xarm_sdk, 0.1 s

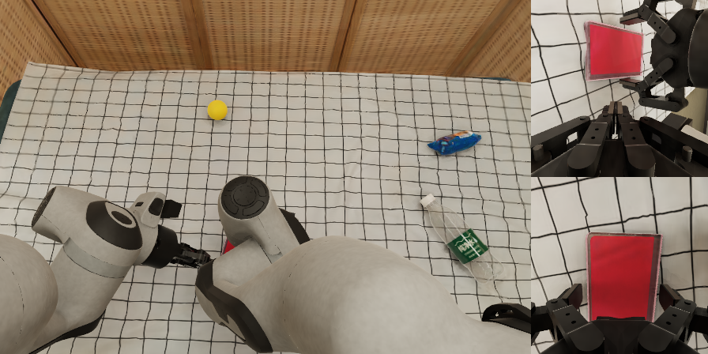R 404 32 28, 0 0 -100, -98 20 0, 85. L 350 112 81, -13 -66 -74, -15 -72 68, 1. Camera 231 -1 870, 37 1 -93, 3 -100 0
right.set_servo_cartesian([404.2, 31.9, 27.7, 179.9, 0.2, -101.5])
right.set_gripper_position(849)
left.set_servo_cartesian([350.4, 112.3, 81.3, 137.5, -0.5, -11.4])
left.set_gripper_position(13)

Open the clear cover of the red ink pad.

right.set_servo_cartesian([411.6, 29.4, 53.8, 181.8, 0.9, -87.0])
right.set_gripper_position(850)
left.set_servo_cartesian([345.1, 88.0, 48.0, 137.7, 0.1, -12.6])
left.set_gripper_position(1)
